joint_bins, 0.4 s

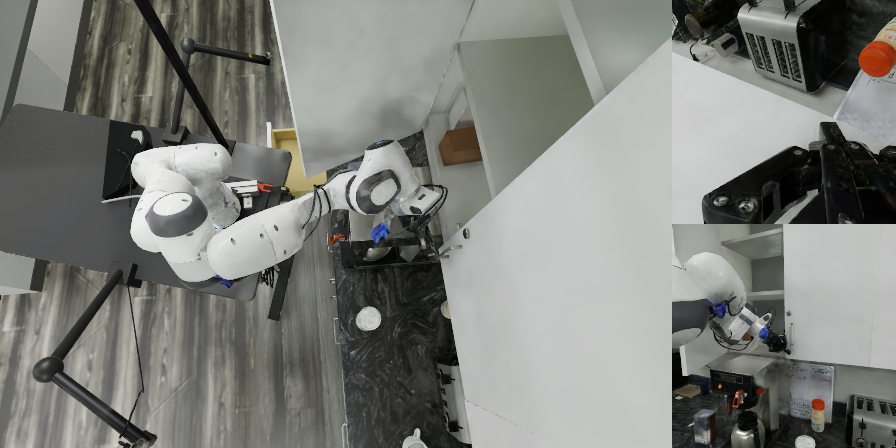R joints 109 -59 -90 -117 -115 104 42, 707 -97 498, 58 -52 -63, 0 78 -63, 0. Camera 491 -353 1421, -6 30 -95, 98 19 0

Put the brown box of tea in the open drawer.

96 113 146 109 140 176 111 1
